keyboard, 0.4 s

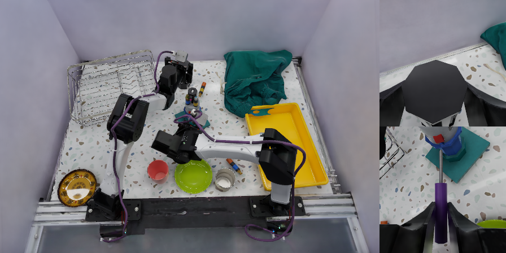R -27 827 435, 10 52 85, 89 34 -31, 17. L -32 846 788, 32 10 94, 95 4 -32, 73. Camera 961, 0 87 49, 100 0 0

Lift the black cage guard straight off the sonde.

R> d1 s3 x17 L> a1 r4 s2 z13
